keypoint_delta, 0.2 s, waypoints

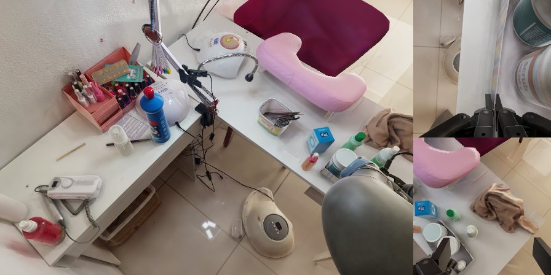R 648 456 358, -2 89 45, 100 -1 7, 88. L 501 867 254, -16 95 28, 59 -13 80, 3. Camera 867, 0 87 49, 100 0 0

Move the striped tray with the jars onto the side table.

R500500500496500500504500500 L498512500497501495503499502
